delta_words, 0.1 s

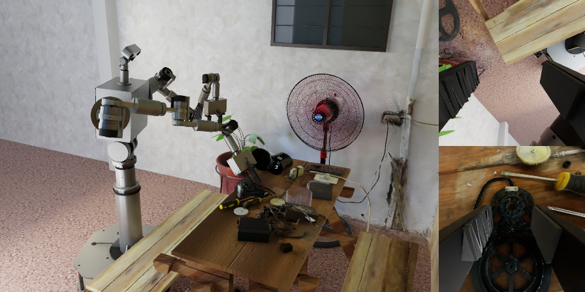R 172 828 1736, 50 78 -37, -61 2 -80, 45. L -30 707 2300, -4 100 2, -77 -2 -63, 72. Camera 875, 0 34 94, 100 0 0

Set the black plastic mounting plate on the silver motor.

R left 1 down 6 near 1 tipaway 0 close 9 L right 1 up 1 away 2 tipaway 0
